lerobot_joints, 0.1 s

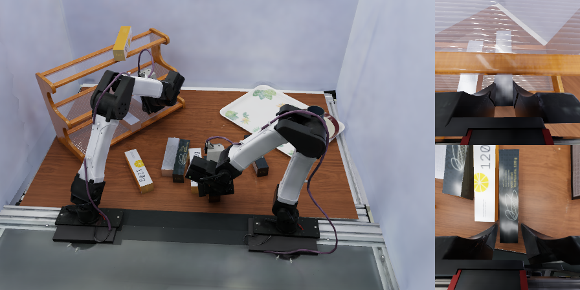R joints 82 81 33 -21 43 62, 129 -73 34, 70 15 -69, 20 -98 -1, 59. L joints -26 127 94 -25 -60 -57, 507 214 81, 60 67 -44, 76 -65 3, 31. Camera -719 -123 1005, 74 3 -67, 5 -100 1
{"right_j1.pos": 81.7, "right_j2.pos": 81.3, "right_j3.pos": 33.0, "right_j4.pos": -21.2, "right_j5.pos": 42.9, "right_j6.pos": 62.0, "right_grip.pos": 69, "left_j1.pos": -25.5, "left_j2.pos": 127.5, "left_j3.pos": 94.0, "left_j4.pos": -25.3, "left_j5.pos": -59.7, "left_j6.pos": -57.3, "left_grip.pos": 36}

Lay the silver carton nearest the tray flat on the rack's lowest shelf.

{"right_j1.pos": 81.5, "right_j2.pos": 81.6, "right_j3.pos": 32.9, "right_j4.pos": -21.2, "right_j5.pos": 43.1, "right_j6.pos": 61.9, "right_grip.pos": 69, "left_j1.pos": -25.6, "left_j2.pos": 130.3, "left_j3.pos": 93.4, "left_j4.pos": -23.4, "left_j5.pos": -59.5, "left_j6.pos": -56.7, "left_grip.pos": 0}
